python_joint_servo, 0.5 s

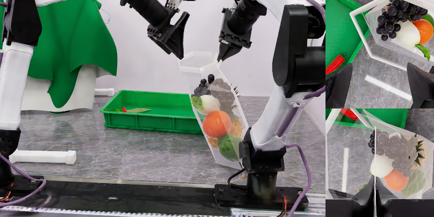R joints 11 56 72 -60 -10 19, 231 -217 281, 67 31 -67, 9 -94 -34, 1. L joints -53 108 117 -53 8 7, 275 -94 285, 32 -66 -68, -90 -44 2, 75. Camera -733 -149 489, 93 8 -35, 9 -100 0
right.servo_j([0.187, 0.976, 1.263, -1.044, -0.168, 0.325])
right.gripper.move(0.001)
left.servo_j([-0.927, 1.879, 2.040, -0.919, 0.139, 0.116])
left.gripper.move(0.075)

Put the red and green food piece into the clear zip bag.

right.gripper.move(0.000)
left.servo_j([-0.559, 2.134, 2.302, -1.423, 0.677, 1.028])
left.gripper.move(0.047)
